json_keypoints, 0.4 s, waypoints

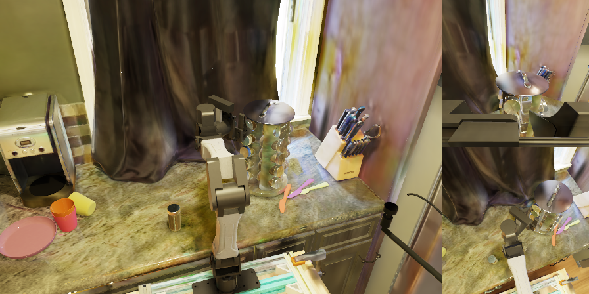R 387 -176 303, 49 -87 -3, -87 -49 0, 67. Camera -654 214 955, 80 -24 -55, -29 -96 0
{"arm": {"points": [328.3, -71.3, 307.3, 424.9, -154.6, 303.0, 348.9, -197.2, 303.3]}}

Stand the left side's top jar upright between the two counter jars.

{"arm": {"points": [347.1, -96.4, 295.9, 444.2, -178.2, 289.5, 372.2, -220.9, 290.6]}}
